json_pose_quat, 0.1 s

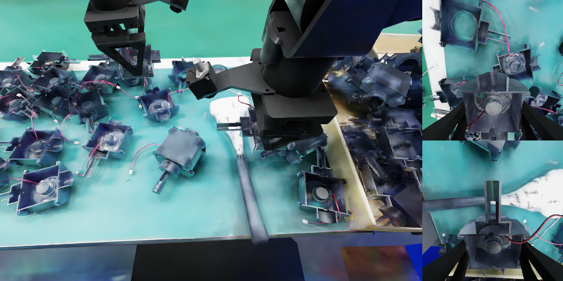R 373 -55 92, 0 0 -100, 100 4 0, 58. L 515 159 100, -1 -1 -100, -98 -18 1, 58. Base. Camera 219 27 316, 51 -1 -86, 0 -100 0
{"right": {"position": [0.373, -0.055, 0.092], "rotation": [0.002, -0.692, -0.722, 0.000], "gripper": 0.058}, "left": {"position": [0.515, 0.159, 0.100], "rotation": [0.007, 0.769, -0.639, -0.001], "gripper": 0.058}, "base": [0.000, 0.000, 0.000]}

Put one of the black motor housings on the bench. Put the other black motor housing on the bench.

{"right": {"position": [0.367, -0.054, 0.091], "rotation": [0.002, -0.690, -0.724, 0.000], "gripper": 0.017}, "left": {"position": [0.512, 0.160, 0.099], "rotation": [0.008, 0.769, -0.639, -0.002], "gripper": 0.017}}
